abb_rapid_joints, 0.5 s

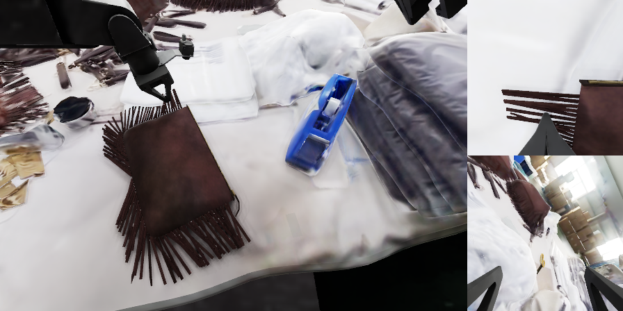R joints -100 66 93 -132 -34 -18 45, 551 -188 296, 94 34 -10, 26 -48 84, 85. L joints 99 -45 -114 97 91 -9 -64, 565 198 35, 7 -12 -99, -87 -50 0, 0. Torso joints 160. Base. Camera 218 23 337, 52 1 -86, 2 -100 0
T_ROB_R: MoveAbsJ [-99.5,65.5,92.6,-132.4,-34.0,-18.4,44.7], vmax, fine, tool0;
T_ROB_R: g_MoveTo 84.5;
T_ROB_L: MoveAbsJ [98.8,-44.7,-113.7,96.8,91.3,-9.4,-63.9], vmax, fine, tool0;
T_ROB_L: g_MoveTo 0.0;
Set_torso [160.0];
Set_base [0.0,0.0,0.0];

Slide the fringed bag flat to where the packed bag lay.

T_ROB_R: g_MoveTo 85.3;
T_ROB_L: MoveAbsJ [96.7,-44.6,-112.5,104.3,89.7,-1.0,-64.9], vmax, fine, tool0;
